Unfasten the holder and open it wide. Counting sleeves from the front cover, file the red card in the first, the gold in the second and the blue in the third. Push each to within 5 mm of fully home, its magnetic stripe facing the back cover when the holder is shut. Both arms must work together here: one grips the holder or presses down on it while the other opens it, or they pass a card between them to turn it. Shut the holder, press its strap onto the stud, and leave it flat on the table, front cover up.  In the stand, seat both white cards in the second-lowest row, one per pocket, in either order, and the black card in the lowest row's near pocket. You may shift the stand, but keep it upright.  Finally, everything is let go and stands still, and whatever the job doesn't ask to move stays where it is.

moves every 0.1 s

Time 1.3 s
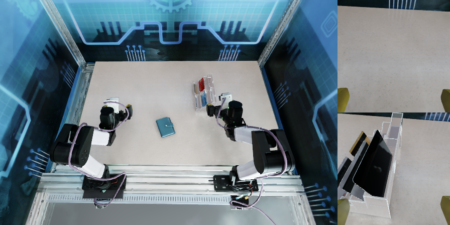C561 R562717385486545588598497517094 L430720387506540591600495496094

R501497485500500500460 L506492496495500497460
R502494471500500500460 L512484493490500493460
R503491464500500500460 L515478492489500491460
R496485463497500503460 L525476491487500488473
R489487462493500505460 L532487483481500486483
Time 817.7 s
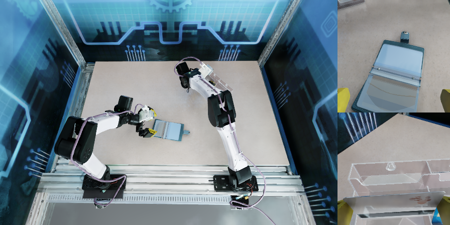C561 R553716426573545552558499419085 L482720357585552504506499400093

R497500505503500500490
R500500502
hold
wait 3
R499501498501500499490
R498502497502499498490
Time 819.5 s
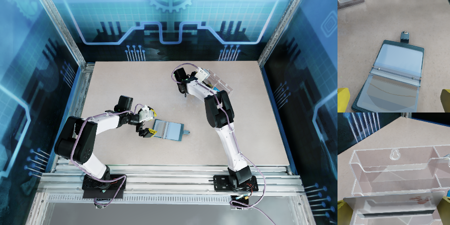C561 R551722426574538555559501419085 L482720357585552504506499400093

R499499497
R499501496501500498490
R499504495
R499507494500499497490
R499507494
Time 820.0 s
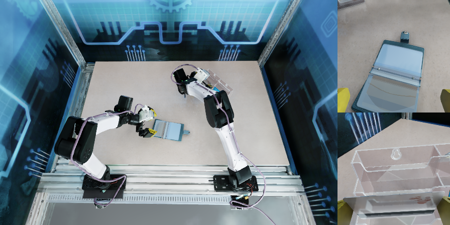C561 R550722426575536556559503419085 L482720357585552504506499400093

R500506495
R500501497
R500501497
R500501496
R500502496
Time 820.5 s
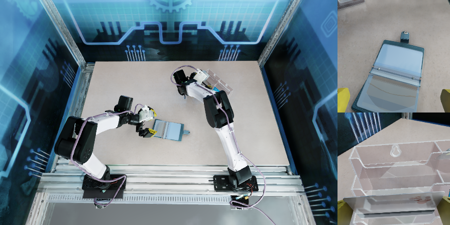C561 R550723426575535556560502420085 L482720357585552504506499400093

R500501496
R500499497
R500497499
R500496500
R500495501
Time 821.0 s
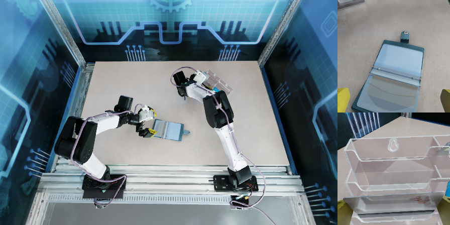C561 R550725425575536556560499420085 L482720357585552504506499400093

R500495501
R500495501
R500495500
R500495500
R500495500
R500495500
R500496500
R500496500
R500496500
R500496501
R500497501
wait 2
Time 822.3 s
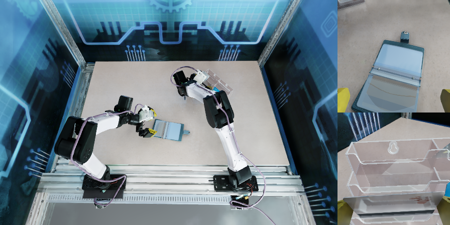C561 R550724425575536556560500420085 L482720357585552504506499400093

hold
R500501501
R501503501
R501503501
R501503501
R501504500
R501504500
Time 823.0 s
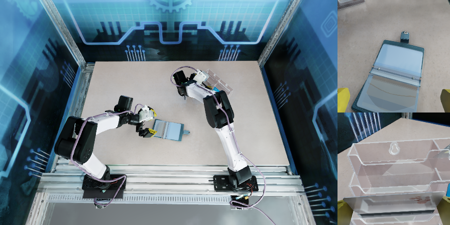C561 R550724425575535557560501420085 L482720357585552504506499400093

R501504500
R501504499
R501504499
R501504500
R501504499
R501503499
R501503499
R501503500
R501503500
R501502500
R501503500
R501502500
R501502500
R501502500
R500502500
R500502500
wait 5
R500502500500500501514
R500501500500500500508
R500502500500500500506
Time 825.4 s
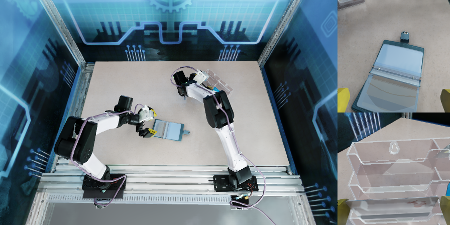C561 R550724425575535557560501420092 L482720357585552504506499400093

hold
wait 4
R495496496
R490490492
R487485489
R483479487
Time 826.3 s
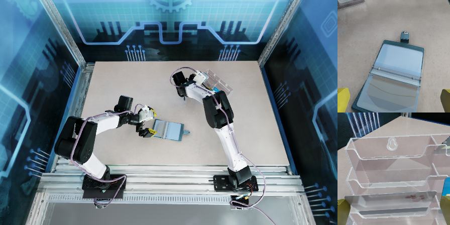C561 R549724424574536556560500420092 L482720357585552504506499400093

R485477491
R491478495
R497481497503502500500
R499481499503502500500
R498481500503501501500
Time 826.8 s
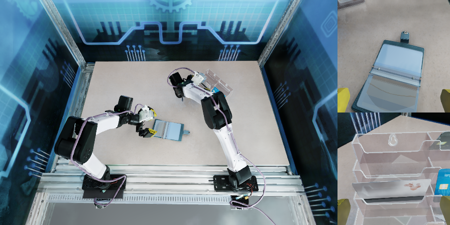C561 R546723422574537556560499420092 L482720357585552504506499400093

R498482501503501501500
R498484500
R498486500
R498490500
R498492500
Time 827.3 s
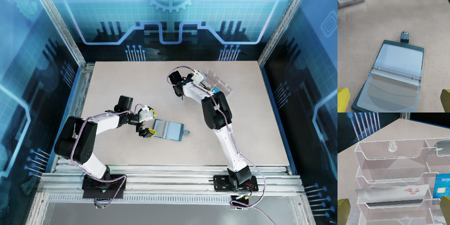C561 R546721422575536556559500420092 L482720357585552504506499400093

R498493500
R499493501
R499494501
R500497501
hold
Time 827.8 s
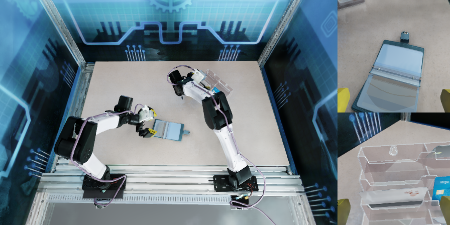C561 R546719422575536556560502420092 L482720357585552504506499400093

hold
R500502501
R500502501
hold
hold
hold
R500502500
hold
R500502500
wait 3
R501498496494494498460
R501494493489488496460
R503492489485483495460
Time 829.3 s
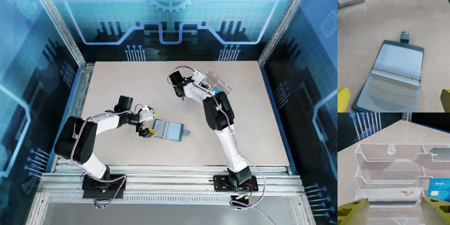C561 R547718419573537557564494423049 L482720357585552504506499400093

R502488491484481496466
R503489494484479496475
R503494495483478496491
R505499494481478495500
R508501494481478495500
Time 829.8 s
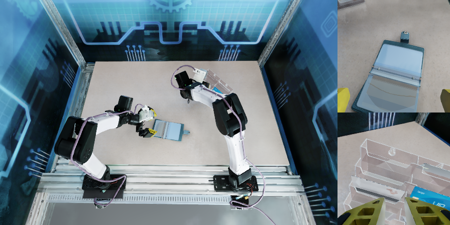C561 R547712415561545565578475443019 L482720357585552504506499400093

R510501494481478496500
R510502493481478496500
R509502493481477496500
R509504492481477496500
R509506491481476496500
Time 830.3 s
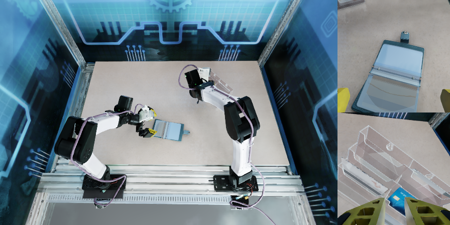C561 R552709411550556566586459470019 L482720357585552504506499400093

R510506491481476496500
R510508490480476496500
R510509489479476496500
R511513487478476495500
R511515485477476495500
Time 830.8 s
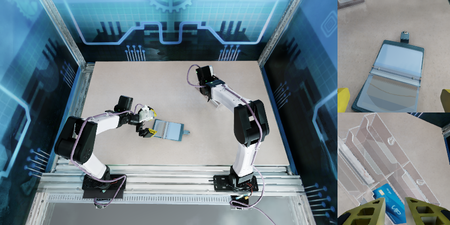C561 R558708409538566564587450500019 L482720357585552504506499400093

R512516485477476495500
R511516486478476496500
R506512489484481498500
R504509492486482499500
R502505495488483500500
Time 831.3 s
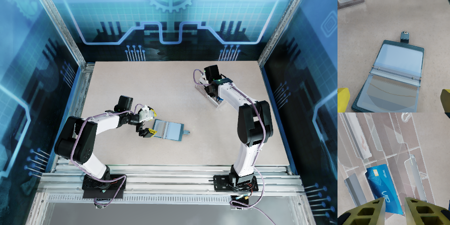C561 R563712405531578555580447529019 L482720357585552504506499400093

R504504496488484500500
R502501499492488502500
R501503500492488502500
R501506500491488501500
R503508501490487501500
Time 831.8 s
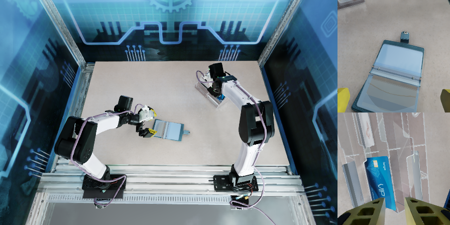C561 R565711404527582551573449544019 L482720357585552504506499400093

R503510501490488501500
R501514500491491502500
R498516499492493502500
R496518499493495503500
R497518500494496503500
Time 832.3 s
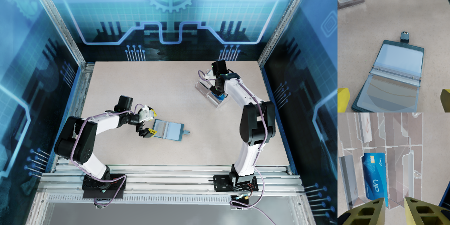C561 R567710404525584549569449552019 L482720357585552504506499400093

R497518501495497504500
R497517502496498504500
R498515501496499503500
R498508501498499502500
R498502501
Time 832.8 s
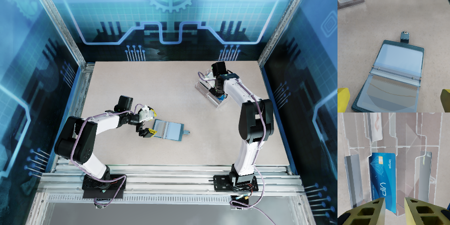C561 R566715404522587545569454555019 L482720357585552504506499400093

hold
R500498501
R501498501
R501498501
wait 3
R503505503
R505510505500501501500
R505510505
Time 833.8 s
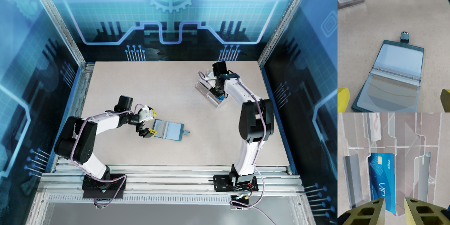C561 R567715404521587545570454555019 L482720357585552504506499400093

R504514507
R503515507
R502515507500500502500
R501513506
R500513504
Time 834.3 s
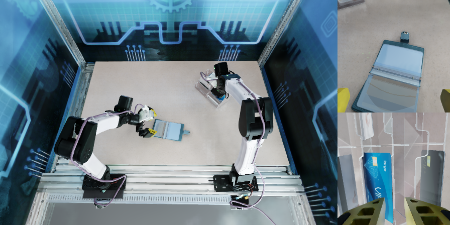C561 R569719406521587544571455555019 L482720357585552504506499400093

R498513503
R498511503
R499514502
R499517500
R499518499
